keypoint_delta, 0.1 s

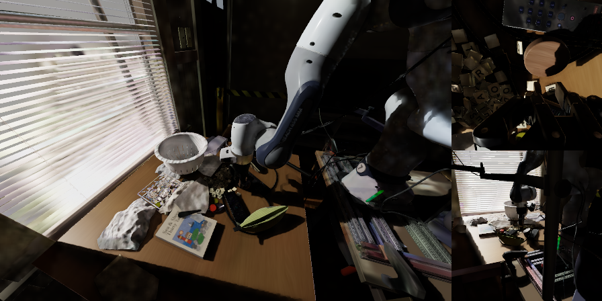R 72 550 424, 2 100 0, 70 -2 -72, 27. Camera 601, 1 63 78, 100 -1 0

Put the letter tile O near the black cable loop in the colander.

R482519506489499503497502499
